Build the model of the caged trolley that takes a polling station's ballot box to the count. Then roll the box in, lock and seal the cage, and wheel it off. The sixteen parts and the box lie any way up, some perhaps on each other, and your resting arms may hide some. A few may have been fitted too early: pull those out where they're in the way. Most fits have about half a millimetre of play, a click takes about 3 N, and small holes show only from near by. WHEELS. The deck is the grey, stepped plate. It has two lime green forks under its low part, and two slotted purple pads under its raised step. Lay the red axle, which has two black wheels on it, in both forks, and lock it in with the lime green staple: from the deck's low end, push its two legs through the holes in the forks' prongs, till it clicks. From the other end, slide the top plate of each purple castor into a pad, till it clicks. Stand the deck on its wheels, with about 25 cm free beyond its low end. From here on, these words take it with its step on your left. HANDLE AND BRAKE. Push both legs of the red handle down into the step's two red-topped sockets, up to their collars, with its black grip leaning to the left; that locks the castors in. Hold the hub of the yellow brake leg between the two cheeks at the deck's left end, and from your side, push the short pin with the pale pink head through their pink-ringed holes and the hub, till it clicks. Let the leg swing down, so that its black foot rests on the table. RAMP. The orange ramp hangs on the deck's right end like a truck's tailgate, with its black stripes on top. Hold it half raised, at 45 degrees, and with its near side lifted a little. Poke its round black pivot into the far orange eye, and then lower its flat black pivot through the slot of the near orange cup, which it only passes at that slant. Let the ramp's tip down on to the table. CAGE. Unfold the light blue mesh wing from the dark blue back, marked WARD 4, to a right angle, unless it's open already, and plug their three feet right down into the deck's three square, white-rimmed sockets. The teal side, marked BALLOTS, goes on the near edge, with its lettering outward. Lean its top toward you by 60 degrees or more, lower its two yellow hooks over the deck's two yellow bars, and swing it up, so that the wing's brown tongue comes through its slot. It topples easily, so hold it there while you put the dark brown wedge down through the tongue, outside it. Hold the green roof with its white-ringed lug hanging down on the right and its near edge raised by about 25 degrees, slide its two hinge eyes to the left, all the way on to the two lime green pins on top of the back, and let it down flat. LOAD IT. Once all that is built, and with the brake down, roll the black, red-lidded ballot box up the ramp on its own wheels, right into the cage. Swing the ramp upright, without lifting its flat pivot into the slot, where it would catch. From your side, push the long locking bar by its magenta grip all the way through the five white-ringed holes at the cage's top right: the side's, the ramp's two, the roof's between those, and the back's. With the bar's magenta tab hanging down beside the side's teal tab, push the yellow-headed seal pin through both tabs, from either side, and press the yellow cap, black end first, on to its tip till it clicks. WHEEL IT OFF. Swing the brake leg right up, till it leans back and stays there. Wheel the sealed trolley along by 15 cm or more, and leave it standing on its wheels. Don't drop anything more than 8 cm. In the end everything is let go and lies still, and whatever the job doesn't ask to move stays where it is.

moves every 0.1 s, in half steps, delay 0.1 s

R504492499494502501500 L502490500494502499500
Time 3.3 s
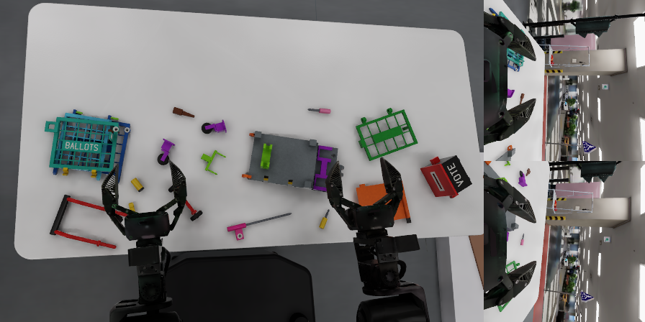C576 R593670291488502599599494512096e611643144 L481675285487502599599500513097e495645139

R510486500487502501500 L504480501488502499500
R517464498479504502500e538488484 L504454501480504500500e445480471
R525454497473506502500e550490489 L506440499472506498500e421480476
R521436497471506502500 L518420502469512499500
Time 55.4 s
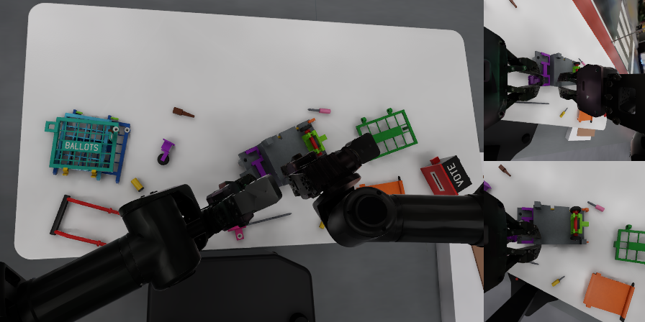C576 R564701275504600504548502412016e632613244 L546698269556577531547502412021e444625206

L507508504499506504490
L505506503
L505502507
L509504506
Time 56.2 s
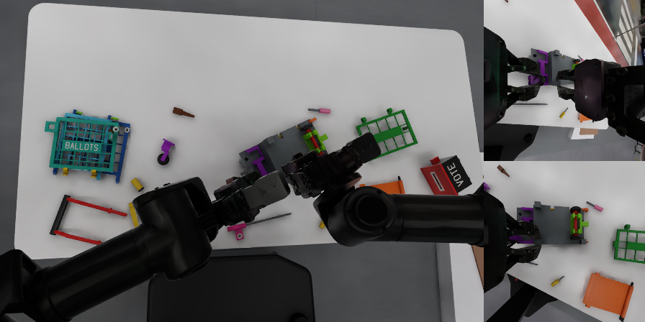C576 R564701275505600505547502412016e632613244 L549700271555578529545502410021e447626210

R495500495 L511506505
R492500492 L510506502
R492500492 L508508502
R492500492 L506506501
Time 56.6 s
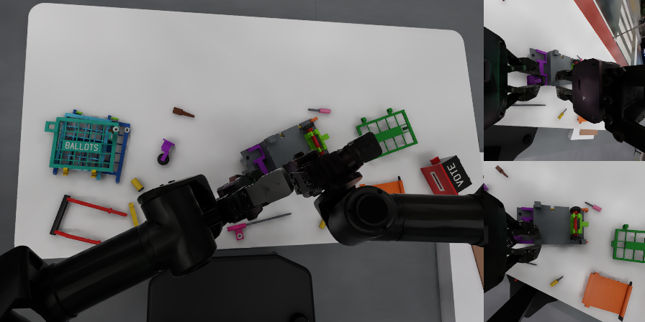C576 R565701276505600505547502412016e632613244 L551700272555578530545502410021e449627211

R492500492 L504506499
R492500492 L502508498
R492500492 L501508496
R492500492 L501508496
R492500492 L499508496
R492500492 L499508496
R492500492 L499508496
R492500492 L499508496
R492500492 L499508496
R492500492 L499508496
R492500492 L499508496
R492500492 L499508496
R492500492 L495506493
R492500492 L493506492
R492500492 L488504489
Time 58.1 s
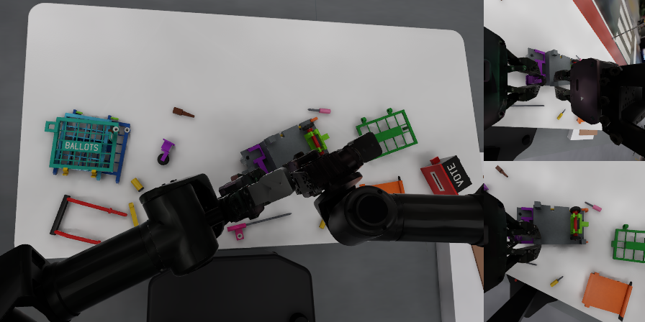C576 R565701276505600505547502412016e632613244 L551700272556577530545503410022e449627211

R492500492 L484504488
R495500495 L484502490
L485502493
L485502493
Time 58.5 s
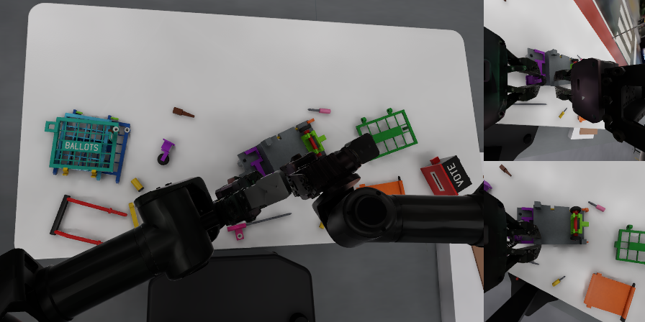C576 R563701274504600504548502412016e632613244 L549700270556578530544502410021e447626210

R503500503 L489502495
R503500503 L493504496
R503500503 L495504497
R503500503 L495504497
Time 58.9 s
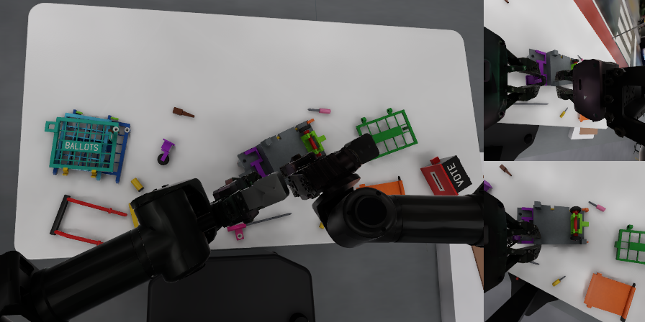C576 R563701274504600504548502412016e632613244 L549700270556578529544502410021e446626209

L494504499
L496504499
L496504499
L496504499
L496504499
L496504499
L496504499
L496504499
L496504499
L496502499
L498502500
L498504500
L498504500502500498490
L498504500505500497490
L498504498507498495490
L500504498512498492490
L501506496515500489490
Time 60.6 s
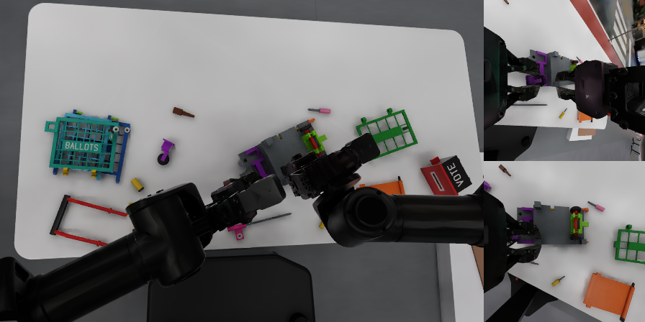C576 R564701275504600504548502412016e632613244 L548700271558573535546506411021e444626206

L503506495515500489490
L504506493515500489490
L504506493515500489490
L504506493513500489490
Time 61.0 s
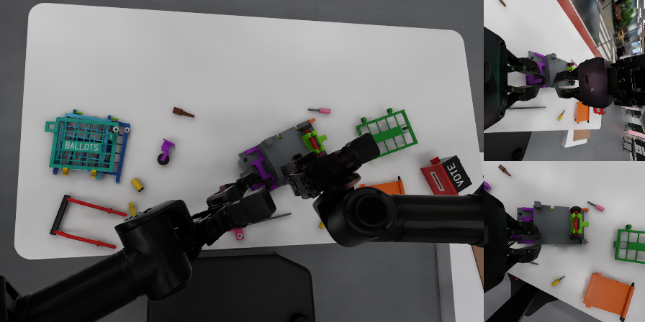C576 R564701275504600504548502412016e632613244 L549700271564564543546513412021e442626200

L504506493512502490490
L504506493508502492490
L504506493506500493490
L505506495
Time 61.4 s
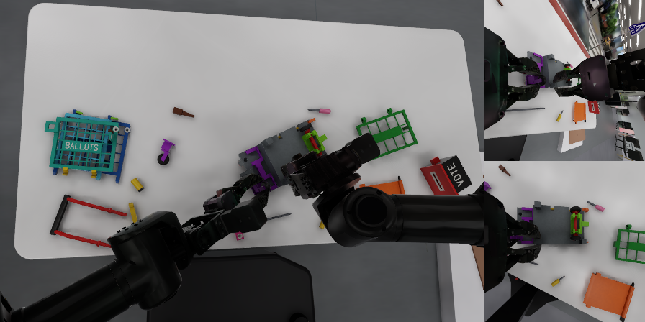C576 R564701275504600504548502412016e632613244 L549700271567557548547517413021e441626197

L509506496
L513508499
L516510502
R495500497 L512508501
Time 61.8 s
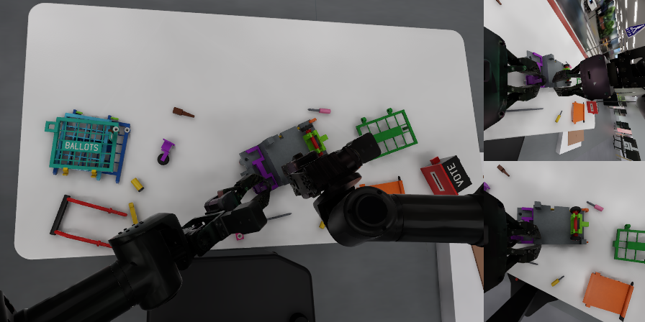C576 R564701275505600505547502412016e632613244 L551700272568556548548517414021e441627197

R493500494 L510508500
R491500494 L510510500
R491500494 L506508499
R493500494 L501508496
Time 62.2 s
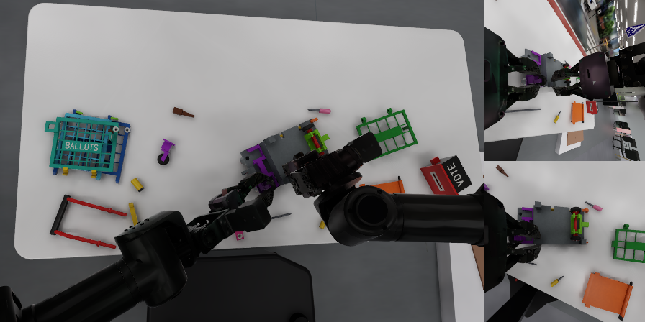C576 R564701275505600505547502412016e632613244 L552700273568556548548516414021e443628197

R495500495 L499506496
R497500495 L499506496
R497500495 L499506496
L498506498
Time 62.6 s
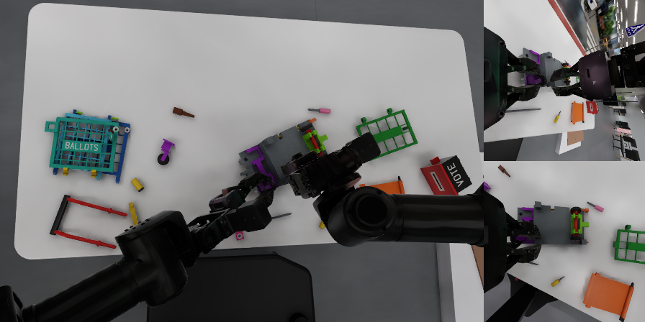C576 R564701275504600505548502412016e632613244 L552701272568556548547516413021e443628197

L498506498
L498506498
L498504498
L498504498
L498504498
L498504498
L498504498
L498504500500500502514
L498504500500500502510
L500504500500500502508
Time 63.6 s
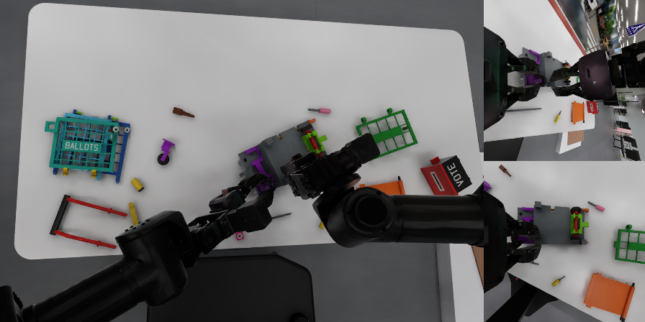C576 R563701274504600504548502412016e632613244 L552701272567557548547516413025e443628197

R503500507 L506496499
R503500507 L506496499
R503500507 L504496499
R503500505 L504496499
R503500505 L501496496495500503500
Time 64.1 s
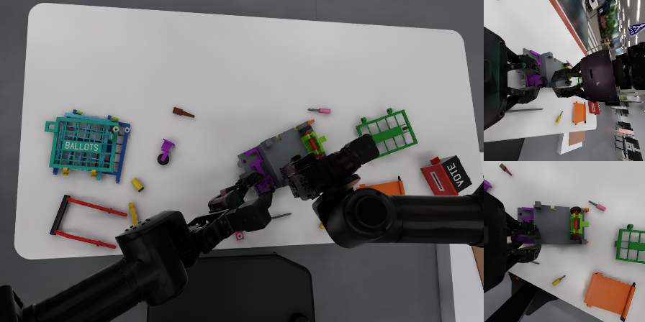C576 R563701274504600504548502412016e632613244 L552702272567557547547516413029e443628198

R503500505 L495496497490500506500
R503500505 L482492496483500513500
R503500505 L473490494478498518500
R503500505 L468490495477496520500
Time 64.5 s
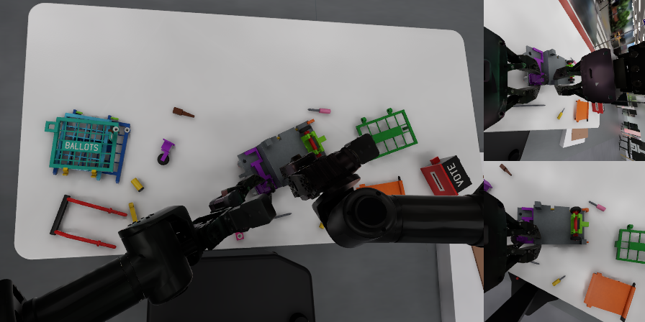C576 R563701274504600504548502412016e632613244 L550702269562568539546508412030e443627201

L470490497477496520500
L473492500482498516500
L479494503487498511500
L490494510497498505478
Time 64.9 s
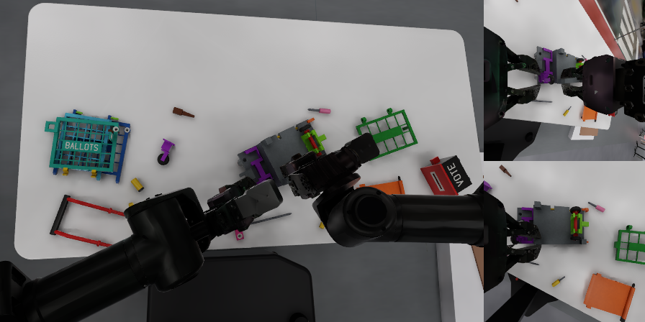C576 R563701275504600505548502412016e632613244 L545702266554579529547501412030e444625206

R497500495 L503486515502500500478
R497500495 L504490511502500498484
R497500495 L504490509
R497500495 L505492507
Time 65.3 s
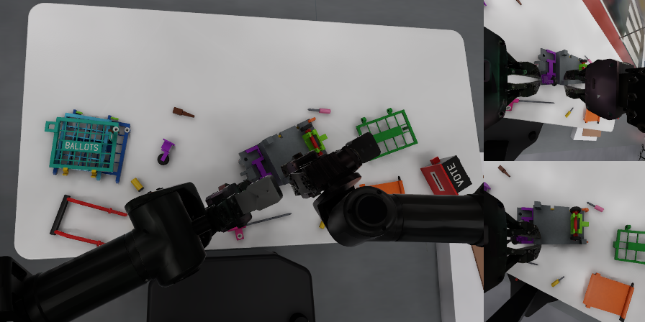C576 R564701275504600505547502412016e632613244 L544701267552581528547501412007e445625207

R497500495 L503492507
L501494506
L503496505
L505500505
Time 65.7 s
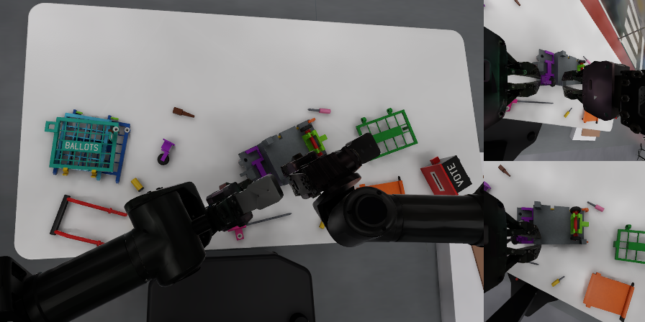C576 R564701275504600505548502412016e632613244 L544701267553580529547501412007e445625208

L511502507
L514502509
L516502510
L515504507
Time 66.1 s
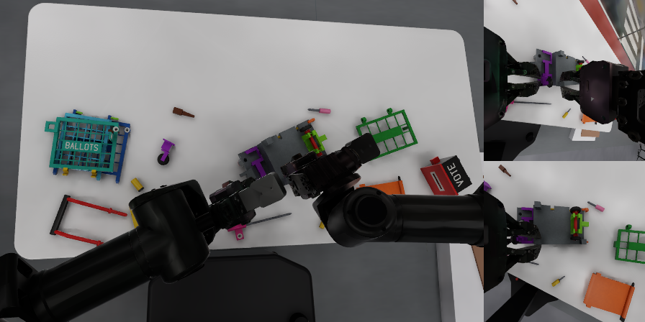C576 R564701275504600504548502412016e632613244 L546701269553580529547501412007e446626209

L513502505
L513502505
L515502507
L511502505
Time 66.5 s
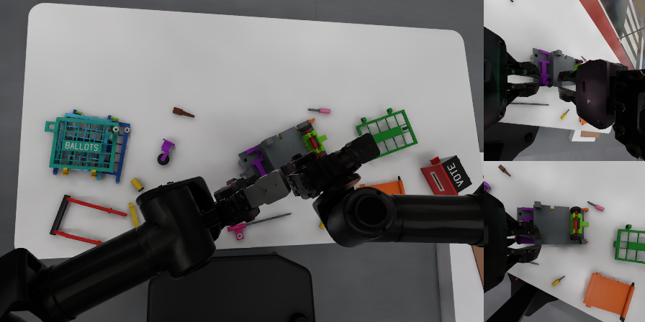C576 R564701275504600504548502412016e632613244 L549702270553580529547501412007e448627210

L507502504
L505502503
L506500501
L506500501
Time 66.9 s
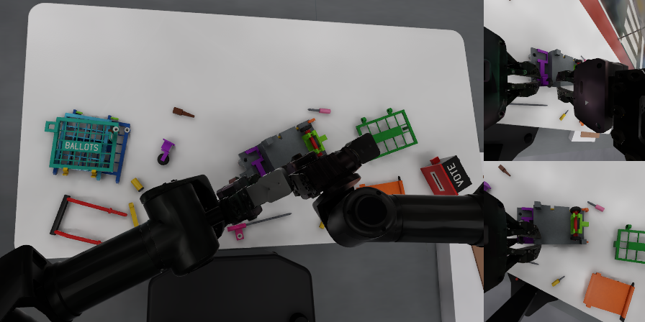C576 R564701275504600505548502412016e632613244 L549702271552580529547501412007e449627211

L506500501
L506500501
L506500501
L506500501
L504500499
L504500499
L504500499
L504500501
L506500501
L506500499
L504500499
L499492496
L492486492
L472476490500498498500
L453472490502494498500
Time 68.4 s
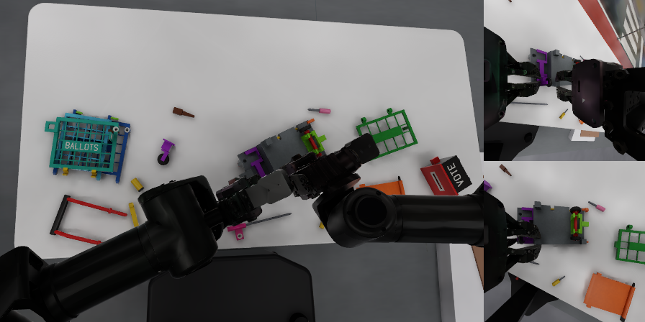C576 R563701274504600504548502412016e632613244 L547699269553580529547501412007e446626208

R503500503 L439482499507488495500
L433494506508482492500
L440506503505484495500
L441510505506484493533
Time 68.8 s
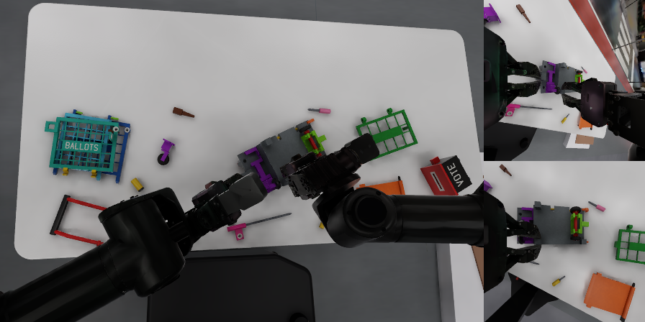C576 R563701274504600504548502412016e632613244 L535697271552576539556503417007e437620200

L438510513508480490533
L421518513508476492526
L452514504505486497510
L452516504505486497500
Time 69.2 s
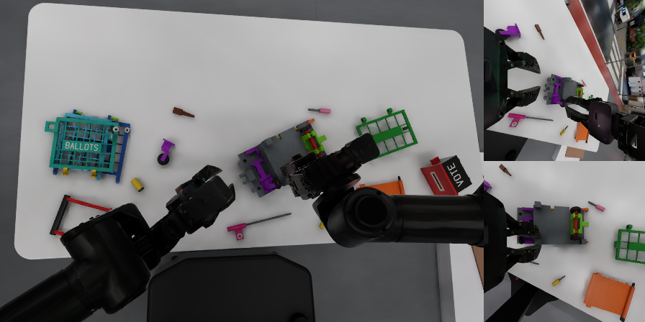C576 R563701274504600504548502412016e632613244 L525697274551570549566505425038e432616192

L444510514508482492500
L421520515508478492500
L452516506503486495500
L452516506503486495500e496498472
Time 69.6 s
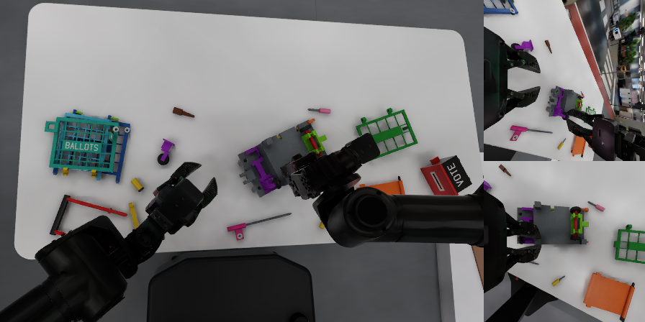C576 R563701274504600504548502412016e632613244 L514699277549564559575505433040e429613186

L441510516508482492500e496498470
L421520513508478492500
L450516505505486495500
L458514503505486497500
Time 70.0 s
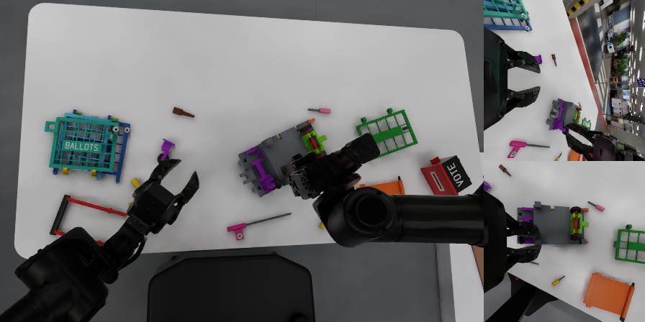C576 R564701274504600504548502412016e632613244 L503700280545558568582504443040e428613181

L459508509505486495500
L456514506503488495500
L462510506503490495500
L470510504503490497500
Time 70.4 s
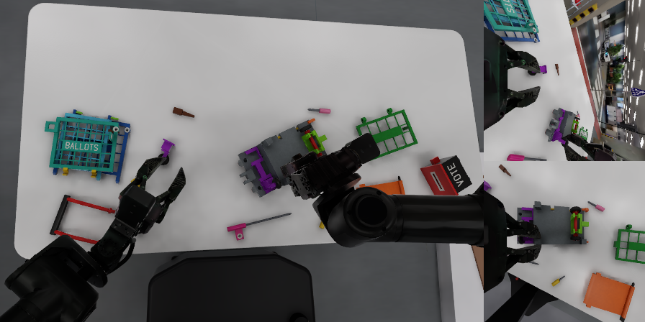C576 R564701275504600504548502412016e632613244 L494702282540553575587503451040e428613179

L481508502502494498500
L487506501502496498500
L485504503502496498500
L485506501501494496500
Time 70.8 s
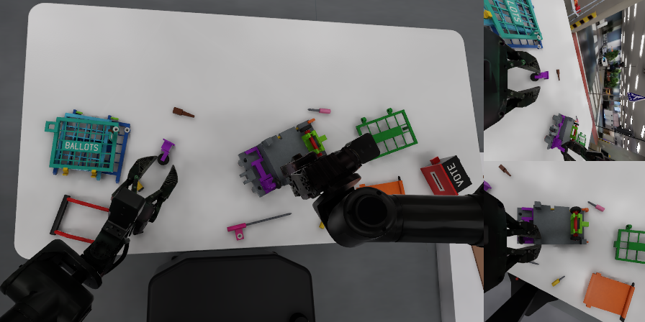C576 R564701275504600504548502412016e632613244 L491702283538551577589503455040e429613178

L485504503501494496500
L487506501
L489504502500496498500
L494504501
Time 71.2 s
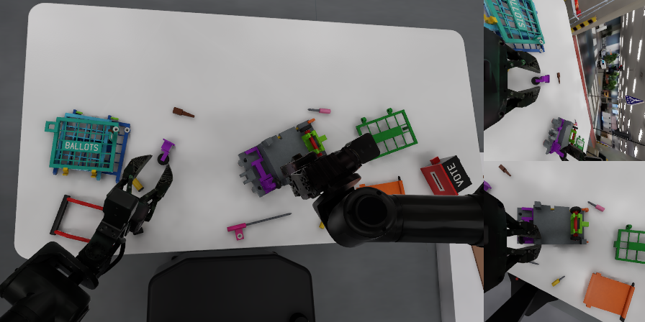C576 R564701275504600504548502412016e632613244 L488703284536550579590502457040e429614178

hold
hold
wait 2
L503504505
L506506510500502498500
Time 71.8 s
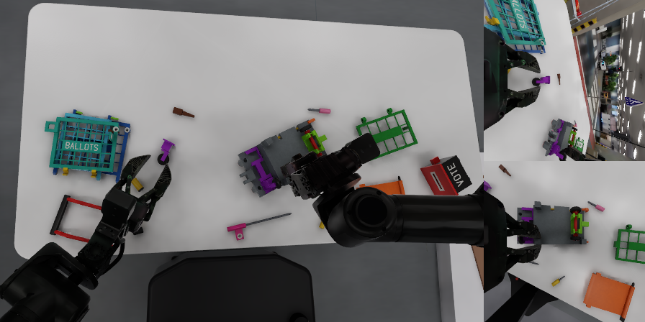C576 R564701275504600504548502412016e632613244 L488704284536550579591501458040e429615178

L508508520
L506510528
L505506524502502498500
L506504520
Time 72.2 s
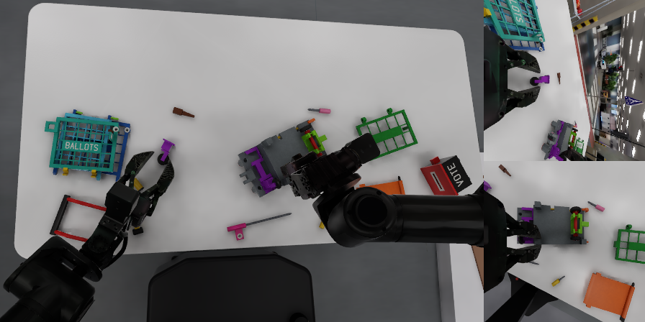C576 R564701275504600504548502412016e632613244 L489706287538549579590500457040e431618179

L504506519
L506504518
L505504515
L504502511
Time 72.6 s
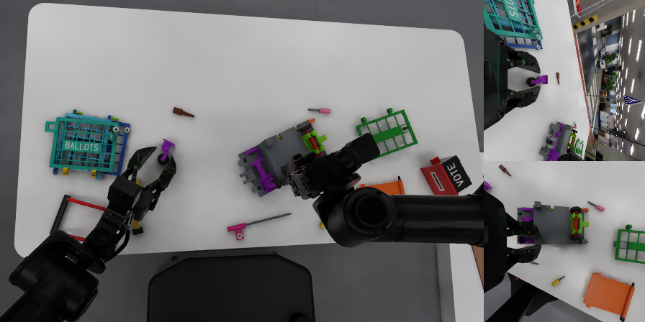C576 R564701275504600504548502412016e632613244 L490707290538548579590500457040e433621180

L504504511
L505506513
L506504510
L503500505500500500461
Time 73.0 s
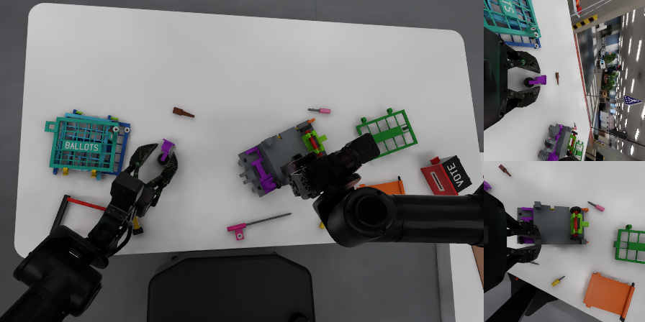C576 R564701275504600504548502412016e632613244 L491708292538548579590500457040e434622181

L500500502500500502461
L500500502500500502470
L500500500500500500480
L500500500500500500480
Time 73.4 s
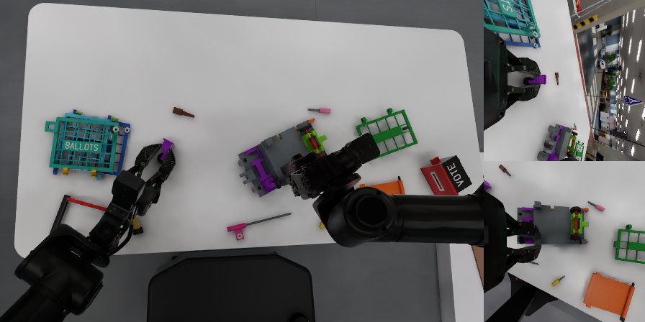C576 R564701275504600504548502412016e632613244 L491708292538549579590500457021e434622181

L500500500500500500480
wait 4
L500490500
L500480500
L502468500497496497490
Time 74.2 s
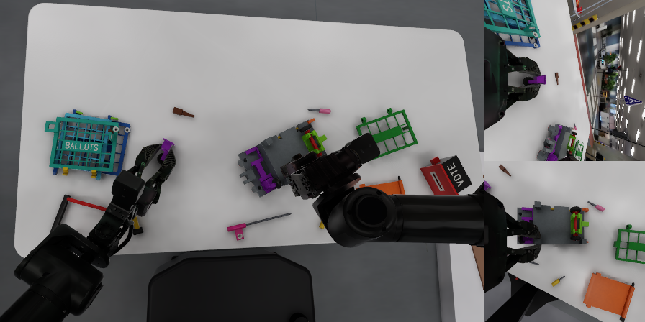C576 R564701275504600504548502412016e632613244 L491707292538549579590500457021e433621181

L506464501493490492490
L512468501489484487490
L517482498485478482490
L521486497484476480490
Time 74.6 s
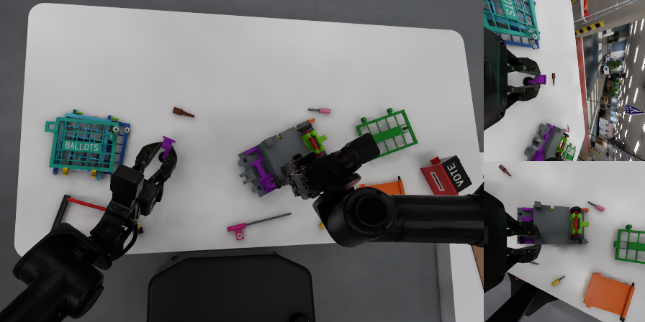C576 R564701275504600504548502412016e632613244 L492701292532552579594489469021e432619181

L524490495482474480490
L526490495482472480490
L528490496482472480490
L528492496482474478490
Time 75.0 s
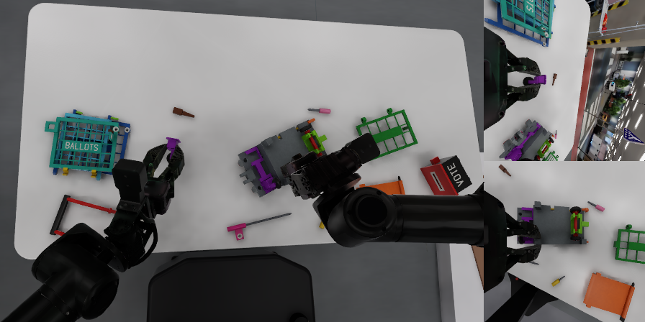C576 R564701275504600504548502412016e632613244 L496700291525558577596474488021e433620181

L527490498482474478490
L527492498482472480490
L530490496484474480490
L531492497484474478490
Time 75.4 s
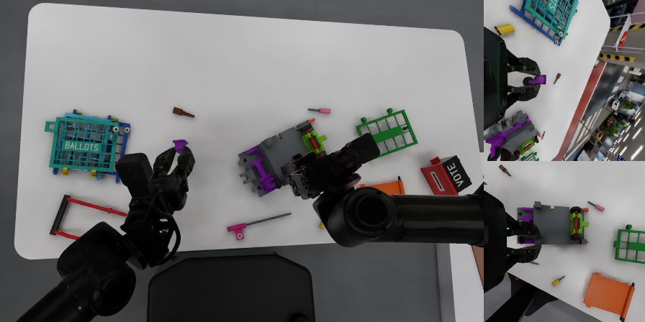C576 R564701275504600504548502412016e632613244 L501699290519566572590459514021e436625181

L529494498482472480490
L529492498482472480490
L531490501482472478490e538540494
L529490500484472478490e542542495
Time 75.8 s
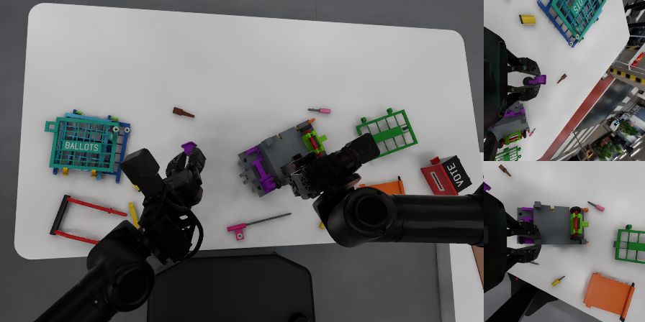C576 R564701275504600504548502412016e632613244 L507698289514574566578451538021e442632182

L530494496482470478490
L530496496482470480490
L531494499482472478490
L531492501482472478490
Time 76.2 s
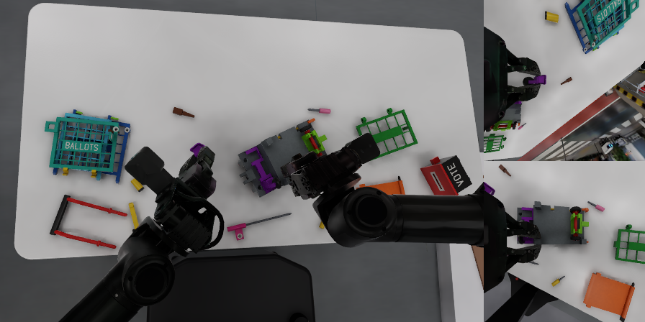C576 R564701275504600504548502412016e632613244 L512698287513580558561447560021e451639182

L526492502482472480490
L529494500482472478490
L526494502484470478490
L527494500482470480490
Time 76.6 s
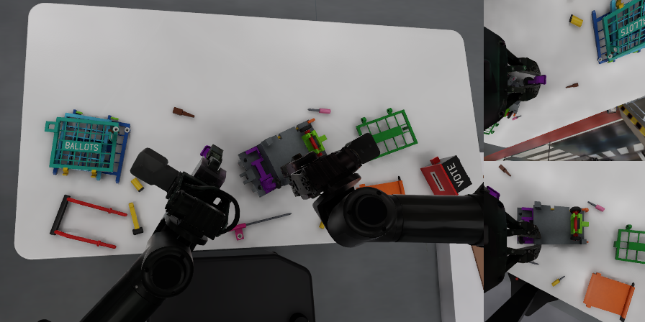C576 R564701275504600504548502412016e632613244 L517698287514585551542449575021e459645183

L529496498482470480490
L528496502482470480490
L527498500482472480490
L524496501482472478490
